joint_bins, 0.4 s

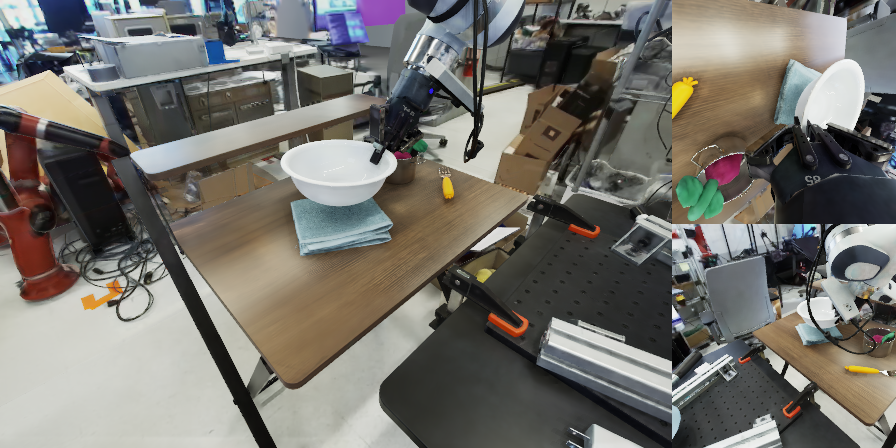R joints -40 42 33 -112 22 145 -22, 611 16 106, 8 56 -83, 15 81 56, 11. Camera 204 454 379, 63 -51 -58, -64 -77 -3

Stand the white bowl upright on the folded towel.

130 138 126 130 127 135 123 0
